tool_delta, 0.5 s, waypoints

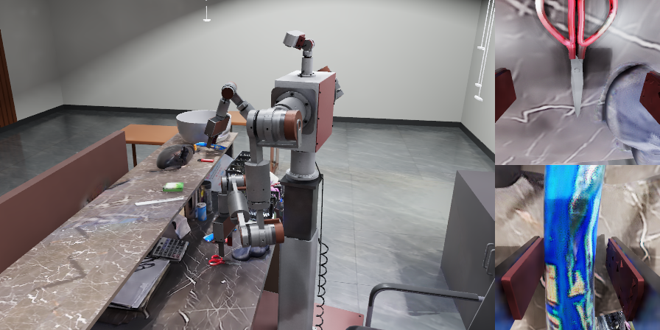R -190 677 2168, -32 94 15, 44 1 90, 42. L -93 970 1621, 1 100 -1, 33 1 94, 84. Camera 1043, 0 34 94, 100 0 0

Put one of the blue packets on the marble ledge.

R493499515500500500514 L501502499500500500501
